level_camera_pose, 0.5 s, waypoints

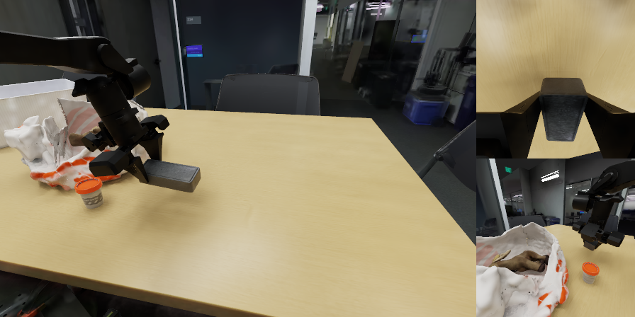R -192 264 465, 27 96 8, 28 -16 95, 46. Camera 339, -1 45 89, 100 2 0
R452566366527596508528484595046

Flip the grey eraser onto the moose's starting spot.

R454566364521594526542467585041
